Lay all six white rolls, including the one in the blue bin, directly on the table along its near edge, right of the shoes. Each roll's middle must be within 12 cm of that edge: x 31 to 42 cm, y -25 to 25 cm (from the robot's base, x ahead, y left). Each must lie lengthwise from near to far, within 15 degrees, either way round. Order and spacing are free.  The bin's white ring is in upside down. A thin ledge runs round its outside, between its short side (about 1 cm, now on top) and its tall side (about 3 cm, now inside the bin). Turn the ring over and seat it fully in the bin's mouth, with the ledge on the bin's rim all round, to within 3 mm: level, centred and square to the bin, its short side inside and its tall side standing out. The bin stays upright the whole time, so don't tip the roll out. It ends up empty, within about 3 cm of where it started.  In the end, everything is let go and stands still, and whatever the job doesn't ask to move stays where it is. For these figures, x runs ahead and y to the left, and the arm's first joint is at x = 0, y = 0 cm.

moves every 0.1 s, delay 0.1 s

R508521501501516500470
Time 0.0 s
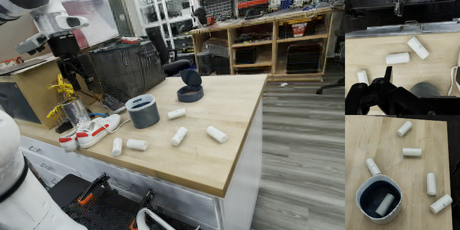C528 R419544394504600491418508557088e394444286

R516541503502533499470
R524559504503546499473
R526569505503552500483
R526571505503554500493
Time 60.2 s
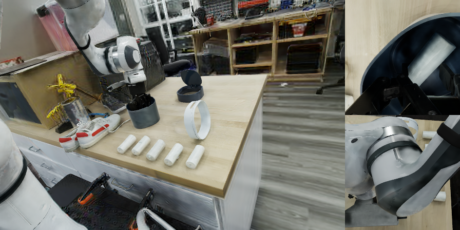C528 R443604444494598482540519590048e434466362

R495507503
R496506503
R496506503
R496506502502500501460
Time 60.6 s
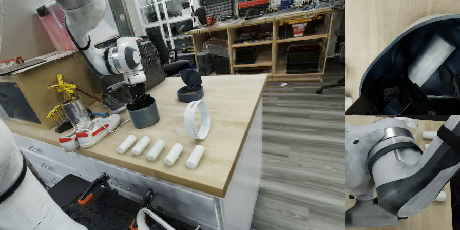C528 R443604445494598483539518590048e434466362

R497504501501500501460
R499502501501501501460
R500500500500501501464
R501501499500501500472
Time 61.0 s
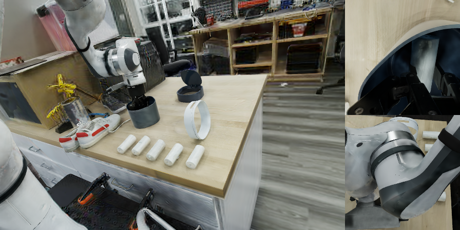C528 R441605445494599485539516591028e434466362

R501501499500501500472
R501501499500501500472
R502488502503501499490
R503476506507501497490
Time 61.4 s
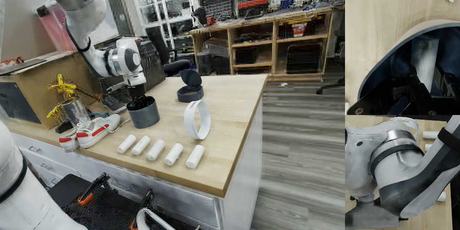C528 R442605445493599485539516591028e435466362

R504459507509500496490
R503444505509500495490
R502428501508500495490
R501419497507500495490
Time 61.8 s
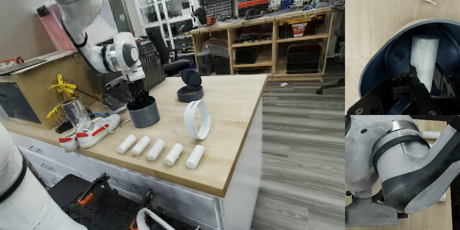C528 R443597449496600493539508592028e433462358

R492425485505488497490
R483434473503476498490
R473456460500461500490
R467475451499452500490
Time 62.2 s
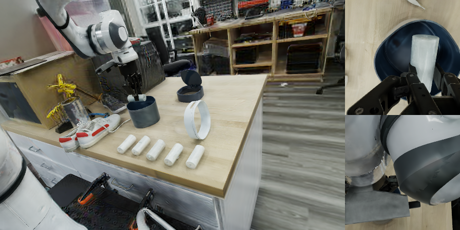C528 R443580450500600501530499595028e428453348

R465488447498446500490
R465494447499443500490
R464502448500442500490
R464507447501442500490
